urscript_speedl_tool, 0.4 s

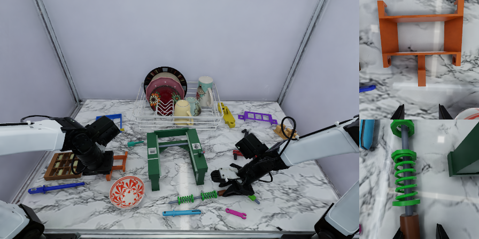R 170 637 370, -58 81 -5, -11 -2 99, 32. L -256 574 402, -2 97 26, 100 1 7, 38. Camera 652, 1 64 77, 100 -2 0

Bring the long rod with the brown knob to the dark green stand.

speedl(in_tool([-0.002, 0.001, 0.001, 0.02, 0.06, 0.02]), a=5) # right
rq_move(164) # right
speedl(in_tool([0.000, 0.000, 0.000, 0.00, 0.00, 0.00]), a=5) # left
rq_move(153) # left
